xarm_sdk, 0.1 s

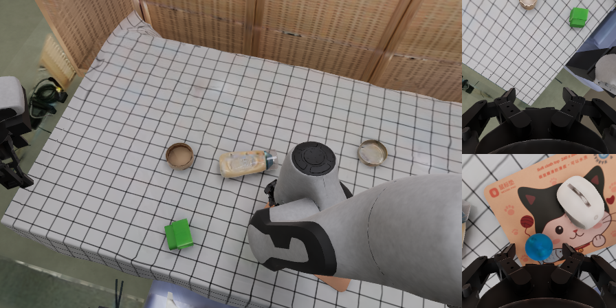R 386 -32 39, 0 0 -100, -61 -79 0, 85. L 267 482 260, -1 -3 -100, -76 -64 3, 85. Camera 111 17 860, 44 14 -89, 30 -95 0
right.set_servo_cartesian([385.8, -32.0, 38.8, -179.9, 0.1, -37.9])
right.set_gripper_position(848)
left.set_servo_cartesian([266.5, 481.9, 259.7, 178.2, -1.0, -49.9])
left.set_gripper_position(849)

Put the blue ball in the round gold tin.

right.set_servo_cartesian([385.1, -33.9, 37.3, -179.8, 0.0, -37.9])
right.set_gripper_position(850)
left.set_servo_cartesian([266.3, 481.8, 259.6, 178.1, -1.0, -49.9])
left.set_gripper_position(850)
